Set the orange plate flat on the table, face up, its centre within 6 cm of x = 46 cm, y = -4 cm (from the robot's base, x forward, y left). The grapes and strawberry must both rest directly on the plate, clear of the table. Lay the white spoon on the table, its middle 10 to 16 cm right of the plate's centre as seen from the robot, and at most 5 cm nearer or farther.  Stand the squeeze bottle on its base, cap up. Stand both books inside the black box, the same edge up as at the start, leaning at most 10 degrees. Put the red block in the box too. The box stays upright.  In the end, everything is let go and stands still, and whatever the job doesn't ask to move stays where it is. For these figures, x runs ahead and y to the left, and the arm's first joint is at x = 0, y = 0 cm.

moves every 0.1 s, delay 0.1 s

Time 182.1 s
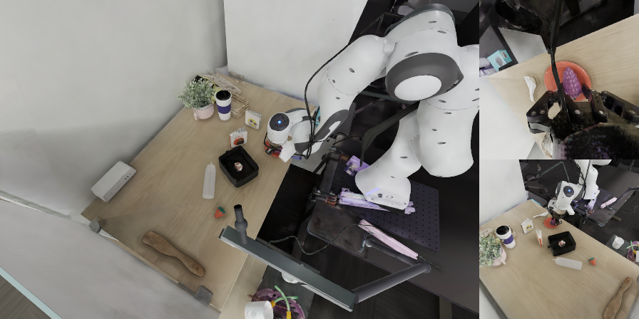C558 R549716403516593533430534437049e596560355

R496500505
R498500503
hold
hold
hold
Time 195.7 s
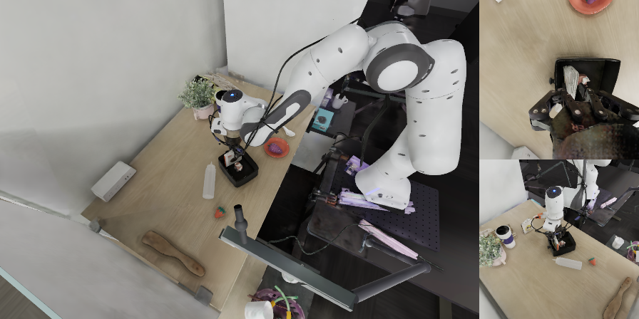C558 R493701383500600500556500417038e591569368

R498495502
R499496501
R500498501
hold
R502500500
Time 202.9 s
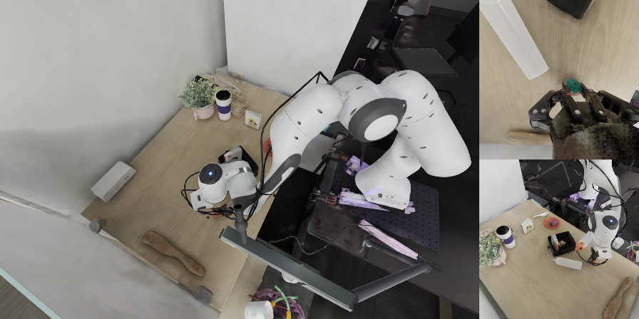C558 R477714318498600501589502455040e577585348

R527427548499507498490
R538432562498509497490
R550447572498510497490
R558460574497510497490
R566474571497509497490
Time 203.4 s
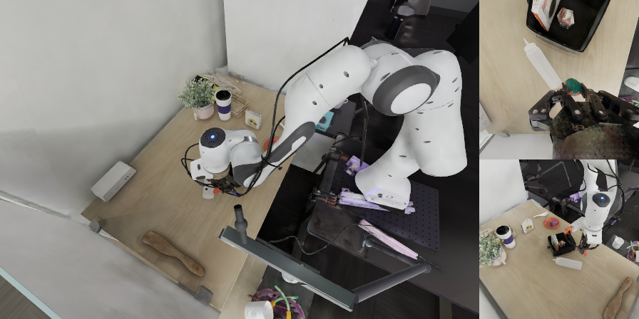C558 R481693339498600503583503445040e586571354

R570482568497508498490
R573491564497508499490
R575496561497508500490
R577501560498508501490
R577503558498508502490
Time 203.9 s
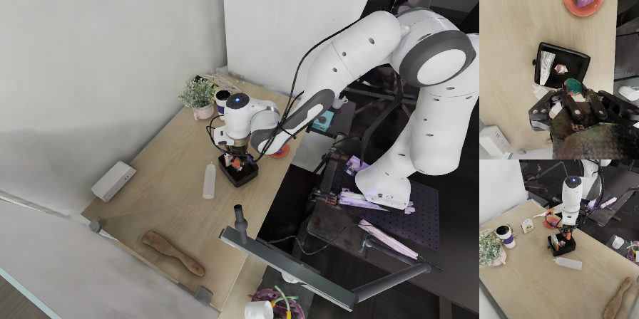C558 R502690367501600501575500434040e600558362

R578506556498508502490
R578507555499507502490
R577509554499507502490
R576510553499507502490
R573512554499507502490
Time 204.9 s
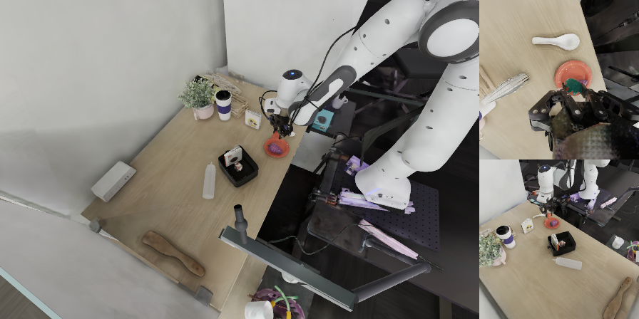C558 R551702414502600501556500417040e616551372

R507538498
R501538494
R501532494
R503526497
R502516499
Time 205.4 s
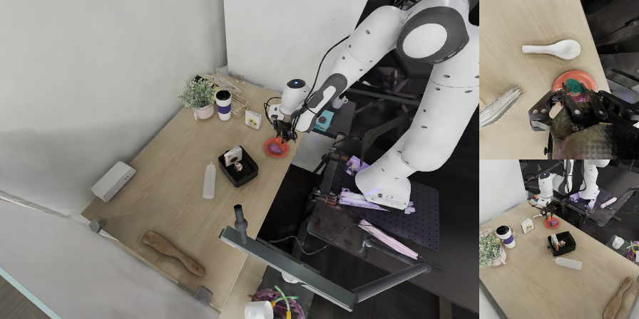C558 R556715414501600500554499416040e612556378

R500508501
R499503502
R499501502
R499501502
R500501502
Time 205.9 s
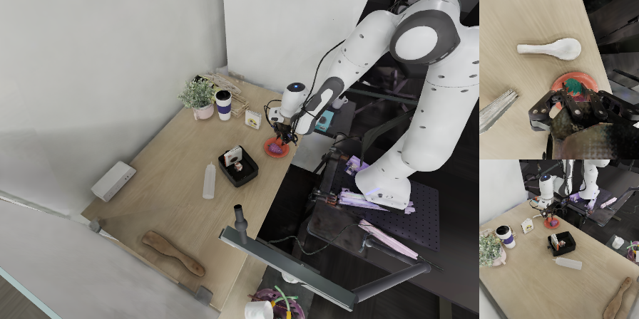C558 R556717414501600500554500416040e610558379

hold
hold
hold
hold
hold
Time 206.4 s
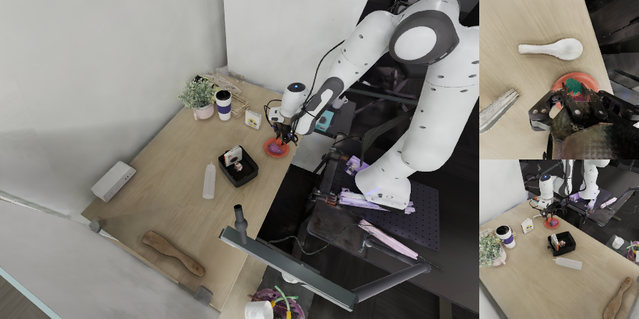C558 R556717414500600500555500416040e610558379

hold
hold
R500500500499501500521
R500500500499501500521
R500500500499501500521
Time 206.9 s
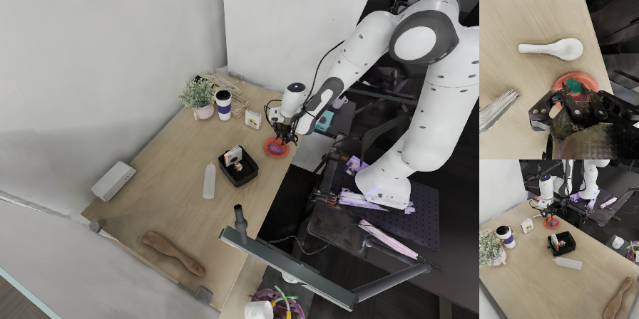C558 R556717414500600500555500417043e610558380

R500499500499501500514
R500499500499501500505
hold
hold
hold
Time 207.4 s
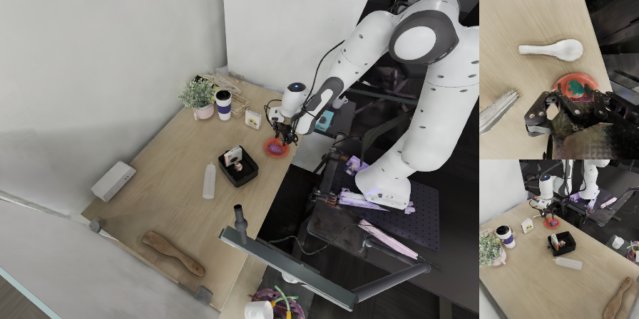C558 R556717415500600500555500416061e610558380

R499499498
R499499498
hold
hold
hold
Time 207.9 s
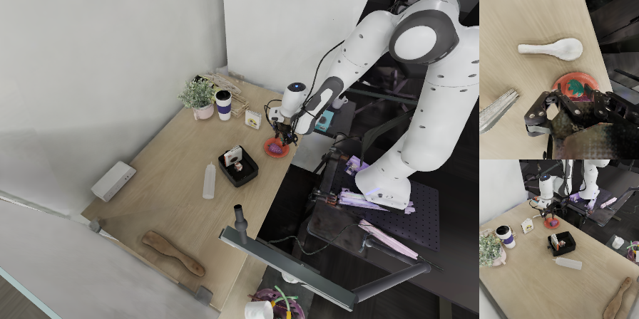C558 R556717414500600500554500416061e610558379

hold
R501485500500505500500
R501470500500511500500
R490449510501524500500
R479433519501534500500
R462434534501541500500
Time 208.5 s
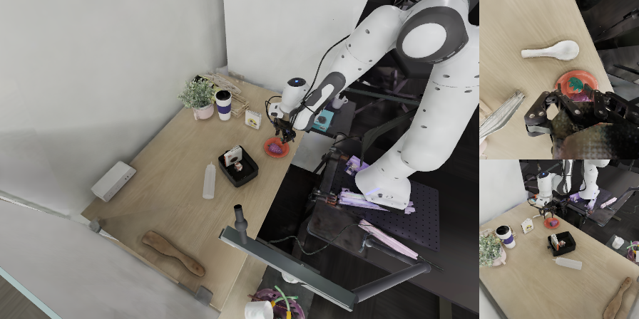C558 R553708417500600499539499408061e613555377

R450442544501545500500
R442458553501545499500
R438473558501545498500
R438486558500541498495
R439496557500539498495
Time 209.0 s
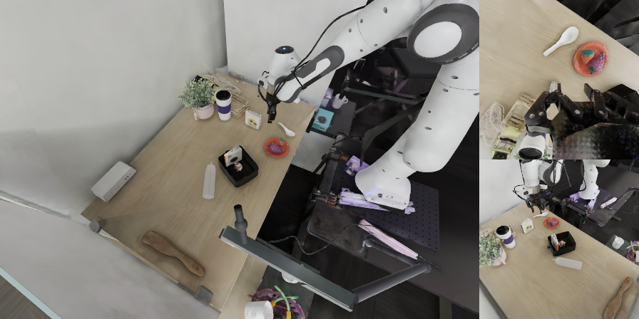C558 R534687435498600499487499401060e613555375

R450503547500531498500
R460506538501524497500
R474508525501515497500
R485507515502509498500
R492506509502506498500
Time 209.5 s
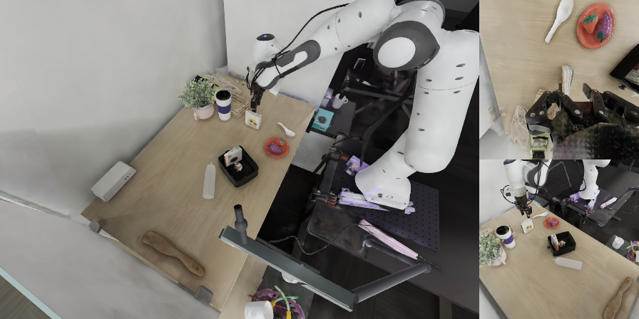C558 R521686446499600498462498408056e604563381

R497504506502505498500
R498503505502504498500
R499503504502503498500
R499503503501502498500
R500503502
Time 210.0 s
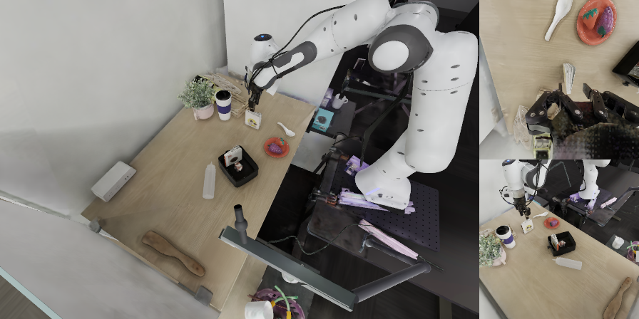C558 R520687447500600499459499409056e602564381

R500502502
R501501502
R501500502
hold
hold
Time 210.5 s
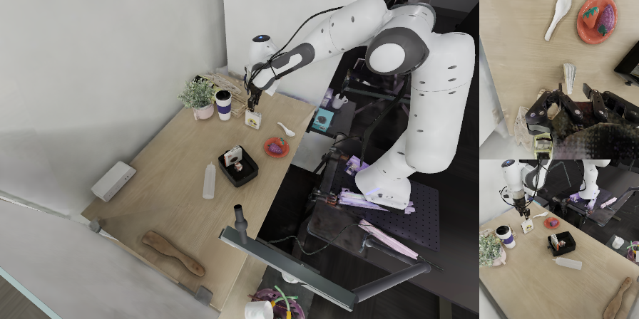C558 R520688448500600499458500409056e601566381

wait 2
R498510500501499500500
R494520499500497500500
R494531499
R493537500
R494537501501498502500
R496533500502498503500
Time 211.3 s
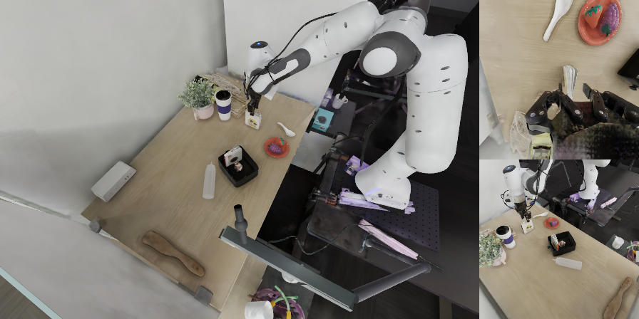C558 R520697447503600498459500409056e598569383

R496521501502498503500
R495511500501498503500
R495503500501498503500
R495499501501498503500
R495499501501498503500
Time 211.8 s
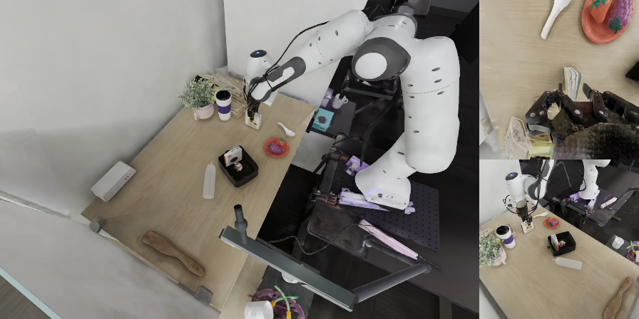C558 R520702447503600499459500409056e596572384

R495499501501498503500
R497500500
hold
hold
R503501499
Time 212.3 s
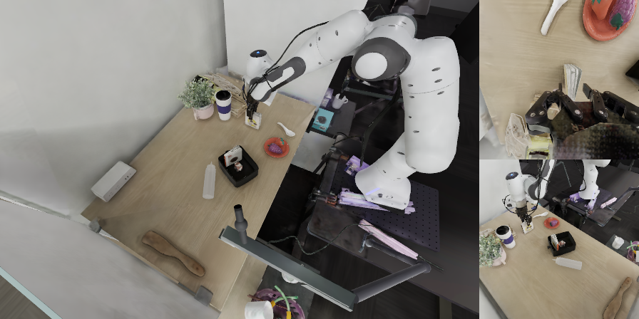C558 R518702448500600500461500408056e596572384

R503501499
R502501498
R501500498
R500499498
R500498499
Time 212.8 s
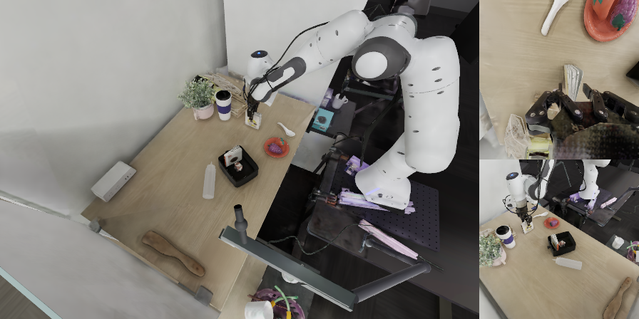C558 R519703447500600500461500408056e597572385

R500498499
R500498499
R500498499500501500460
R500498499500501500460
R501498499500501500460
R501498499500501500460
R501499499500501500467
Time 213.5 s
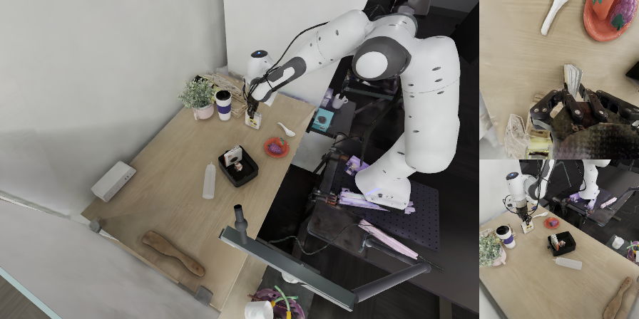C558 R519702447500600500461500408022e597572384

R501499499500501500477
R501500499500501500485
R500499500500501500486
R500486500500496500486
R500473499500492500490
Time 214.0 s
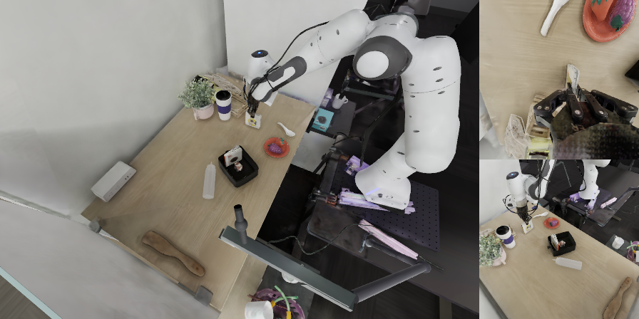C558 R519702447500600500461500408014e597571384

R505455483500480500490
R512442466500469499490
R521450443500463498490
R528461427500460497490
R529475416500460497490
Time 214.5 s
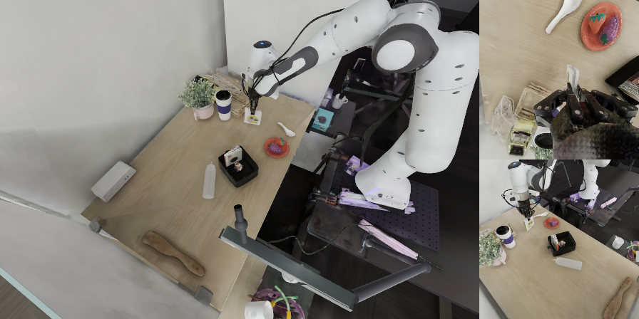C558 R519688438498600500486500401014e604562378

R525483413501460497490
R515484415502462498490
R505483417502464500490
R493484421502468500490
R484486424503471501490
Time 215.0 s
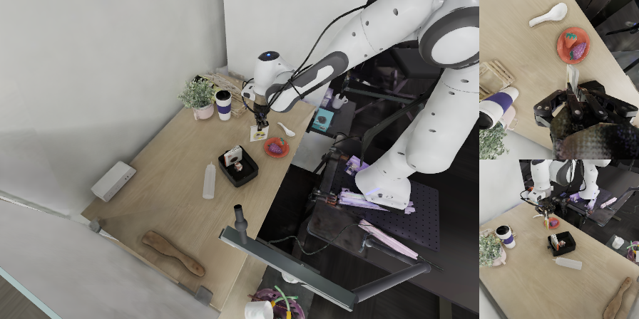C558 R523681400500600497535497406014e613550365

R474491428503477501490
R467496430503482501490
R462501439502488500490
R458505446502493500490
R460506462502496500490
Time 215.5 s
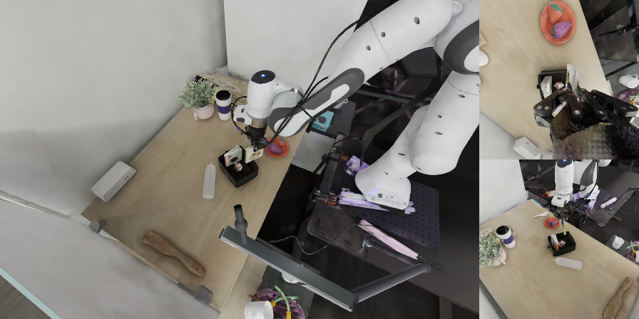C558 R515679373500600498554499416014e614549358

R463508475
R472507491
R479505501
R484503505
R486501506
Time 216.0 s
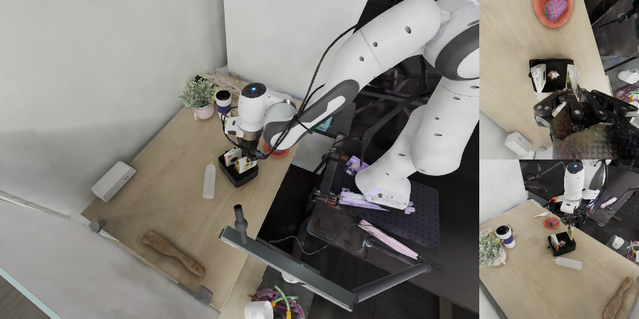C558 R508681363499600499556499417014e609551357

R489500505
R493500503
R496499502
hold
hold
